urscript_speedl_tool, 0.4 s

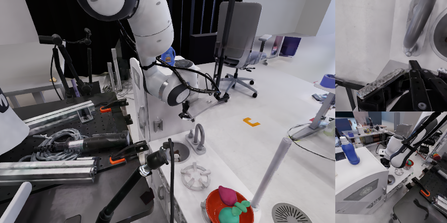R 125 540 738, 20 94 27, -82 31 -48, 0. Camera 701, 0 55 83, 100 0 0

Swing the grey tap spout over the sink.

speedl(in_tool([0.114, -0.084, -0.034, -0.06, -0.03, 0.08]), a=5)
rq_move(255)
